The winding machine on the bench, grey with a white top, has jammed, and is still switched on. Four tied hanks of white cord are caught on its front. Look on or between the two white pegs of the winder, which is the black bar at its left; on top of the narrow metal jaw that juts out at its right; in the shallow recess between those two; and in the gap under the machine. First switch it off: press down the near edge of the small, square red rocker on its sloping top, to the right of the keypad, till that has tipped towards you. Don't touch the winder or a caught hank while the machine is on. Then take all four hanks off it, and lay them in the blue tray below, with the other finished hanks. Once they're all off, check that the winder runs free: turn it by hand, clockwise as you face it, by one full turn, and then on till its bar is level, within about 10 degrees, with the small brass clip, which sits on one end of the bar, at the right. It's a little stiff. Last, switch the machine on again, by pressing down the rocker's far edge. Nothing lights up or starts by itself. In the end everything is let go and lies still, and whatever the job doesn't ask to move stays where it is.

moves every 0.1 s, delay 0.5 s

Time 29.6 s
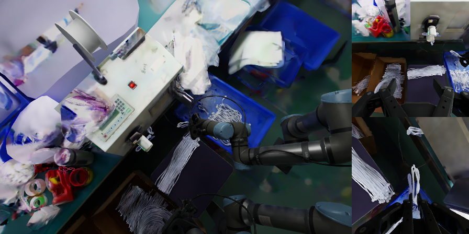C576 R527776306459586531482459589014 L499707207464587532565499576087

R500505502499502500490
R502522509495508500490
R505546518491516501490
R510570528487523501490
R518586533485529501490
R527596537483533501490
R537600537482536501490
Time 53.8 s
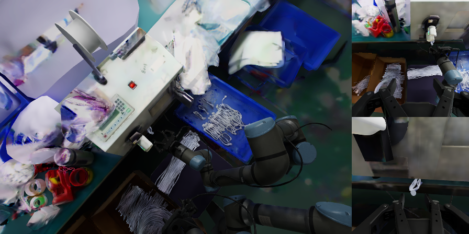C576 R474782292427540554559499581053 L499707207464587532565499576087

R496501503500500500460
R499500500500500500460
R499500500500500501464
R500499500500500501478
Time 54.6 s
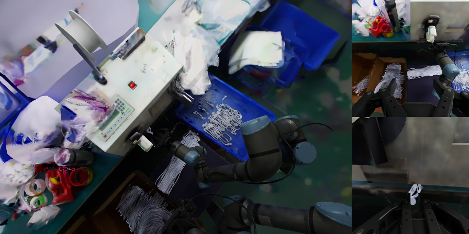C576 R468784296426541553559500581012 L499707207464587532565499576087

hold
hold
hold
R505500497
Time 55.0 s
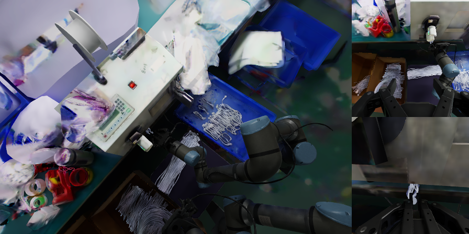C576 R468783296426540554559500581012 L499707207464587532565499576087

R510499494
R514498492
R514497492
R513496492
R514496492
R514496492
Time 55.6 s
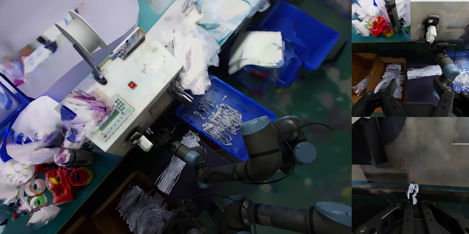C576 R469784295426541553559500581012 L499707207464587532565499576087

R515497492
R514496492
R513496492
R526482490
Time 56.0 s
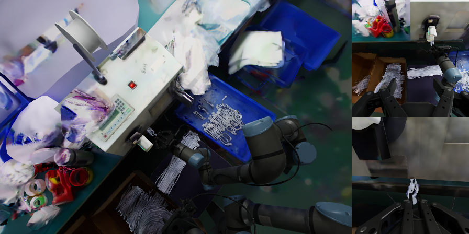C576 R474783292426541553559500581012 L499707207464587532565499576087

R540469487
R533472490
R514487496
hold
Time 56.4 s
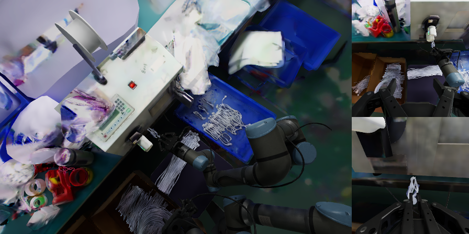C576 R479783289426541554559500581012 L499707207464587532565499576087

hold
hold
hold
R508505511499499499490
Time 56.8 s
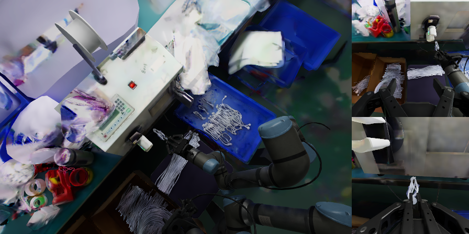C576 R490775285426540553559500581012 L499707207464587532565499576087

R529516537498498497490
R558529567497497494490
R579532580496497493490
R583527570496497494490
R563516546497498496490
R531506521
R508500505
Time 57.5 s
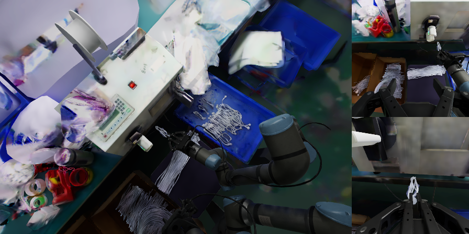C576 R496779293426543552557500582012 L499707207464587532565499576087

hold
hold
hold
hold
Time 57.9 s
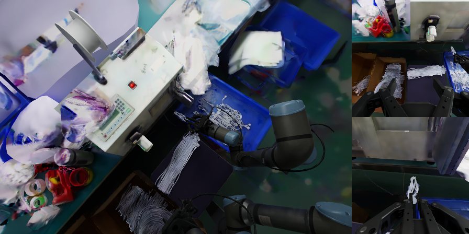C576 R521787315428550547555500584012 L499707207464587532565499576087

R502504505
R507516519500499498490
R516534539499499495490
R528550557498499492490
R541562569498499492490
R554569574497498492490
R566572574497497493490
R575570567496497494490
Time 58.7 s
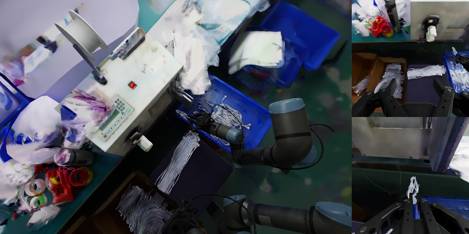C576 R524790319428551547554499584012 L499707207464587532565499576087

R580565556496497497490
R578557543497497499490
R570546531497498500490
R556535520
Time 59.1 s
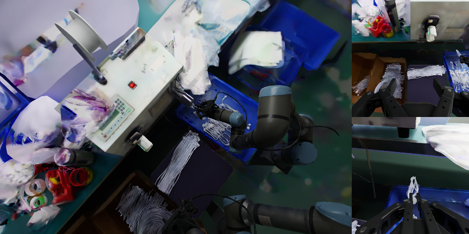C576 R540812343433560544552497585012 L499707207464587532565499576087

R536521511
R516510504
R504502501
hold
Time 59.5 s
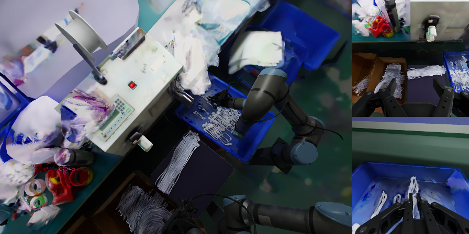C576 R571836363433564538549499587012 L499707207464587532565499576087

hold
hold
R500507500500499501490
R500513500
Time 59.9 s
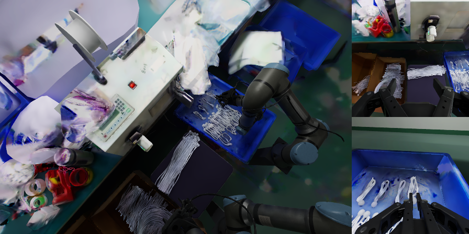C576 R580841366433564537549500587012 L499707207464587532565499576087

R500518500
R500514499
R500508499500499500540
R500502500500499500540
R500500500500499500540
R500500500500500500529
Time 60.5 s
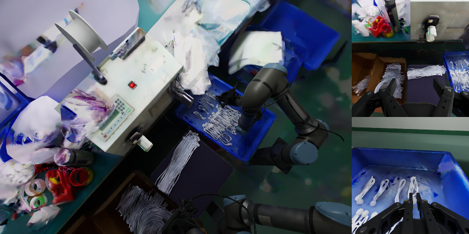C576 R580844366432564537548500588012 L499707207464587532565499576087

R500499500500500500517
R500499500500500500505
hold
hold
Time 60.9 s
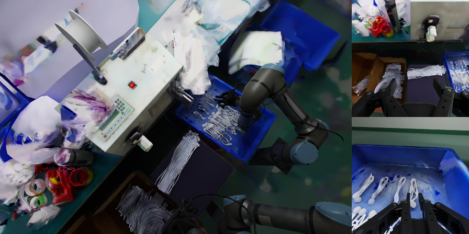C576 R580847366432564536547500588029 L499707207464587532565499576087

hold
hold
hold
hold
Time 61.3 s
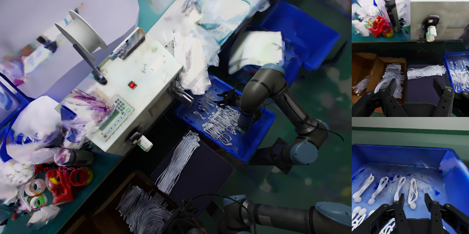C576 R580847366432564536547500588052 L499707207464587532565499576087

hold
R507478495
R514455489
R519437484
R519437484
R512460490
R505483496
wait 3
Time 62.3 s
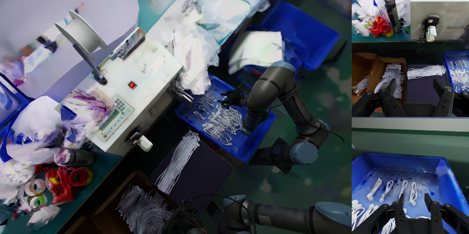C576 R585831362432564536547500588052 L499707207464587532565499576087

hold
L499500500
L495501502501498501500
L489501504503496501500
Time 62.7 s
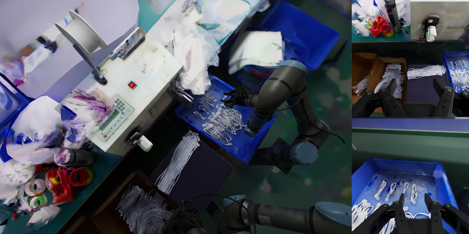C576 R587824360432564536547500588052 L499707207464587532565499576087

L484503507505494502500
L479504509507492502500
L476505512508490503500
L473505514510489503500
L471505517511488504500
L470506519513487504500
L471506522515487503500
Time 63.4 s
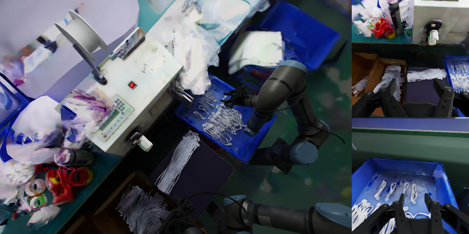C576 R587824360432564536547500588052 L494707209459585534560497580087

L473506523517487503500
L476506525519487503500
L479506527520487502500
L483506529521488501500
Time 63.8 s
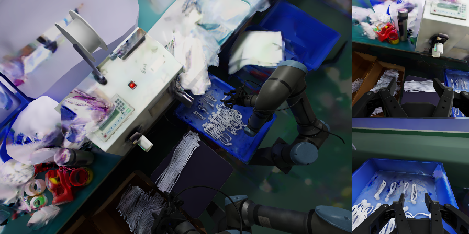C576 R587824360432564536547500588052 L485708214452579538549489586087

L487505530522489501500
L492505530523490500500
L497505529524492499500
L502505529523493498500
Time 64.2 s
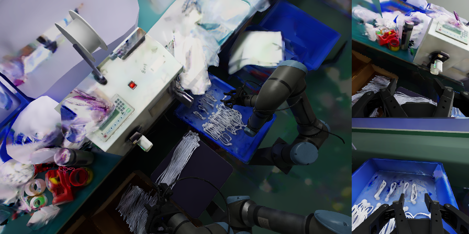C576 R587824360432564536547500588052 L476710222442568545535472589087

L507505528523494498500
L510504527523495498500
L514503525523497497500
L517503523521498496500
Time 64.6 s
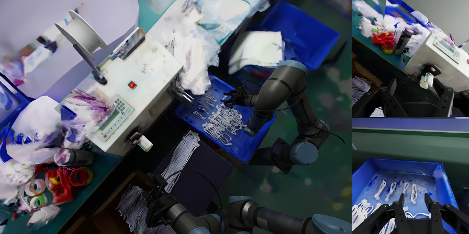C576 R587824360432564536547500588052 L471712233435554553524448582087

L519502521519499496500
L520503519518500496500
L520502517517500496500
L519502514515501496500
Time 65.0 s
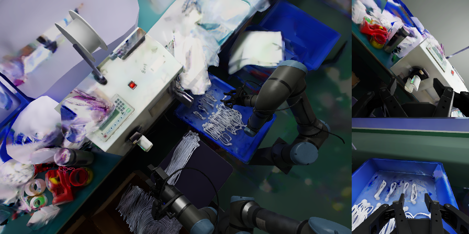C576 R587824360432564536547500588052 L474713243432539562516426565087

L517501511512501496500
L515502508509501497500
L512501507507501498500
L507501504504501499500
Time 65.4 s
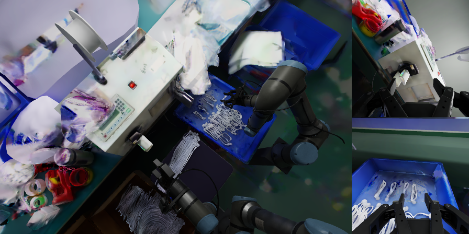C576 R587824360432564536547500588052 L480714250432526569512412545087

L503501502
hold
hold
hold
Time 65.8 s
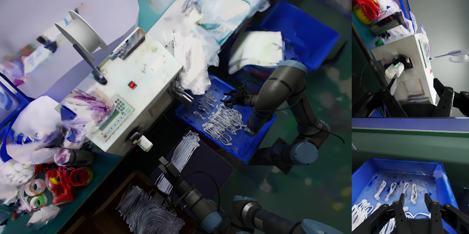C576 R587824360432564536547500588052 L487714254434518573508405531087

hold
L499501501
L494506504502498499500
L487512508504497499500
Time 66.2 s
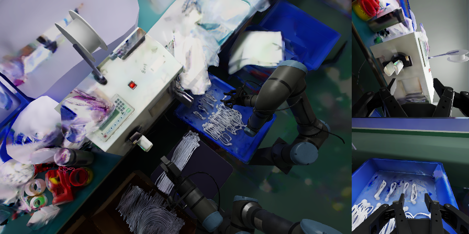C576 R587824360432564536547500588052 L488714254435517574508405529087

L482520513506496499500
L480526516507495499500
L482533520508495499500
L485537521510494499500
L490541520511495499500
L496542518511495498500
L501541515511496498500
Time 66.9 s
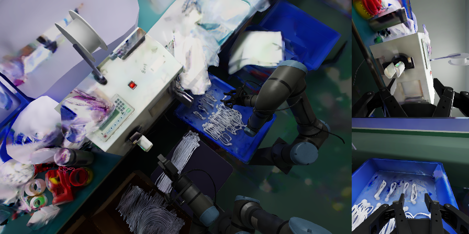C576 R587824360432564536547500588052 L482721258432514572505403523087

L505536512510496498500
L506529508508497499500
L504518505505498499500
L502508502
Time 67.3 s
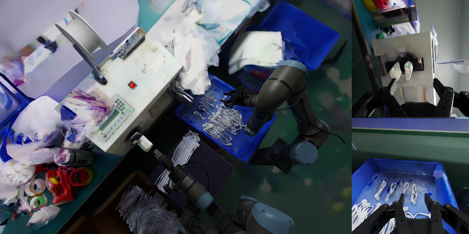C576 R587824360432564536547500588052 L478735265427506568502401511087

hold
hold
hold
hold
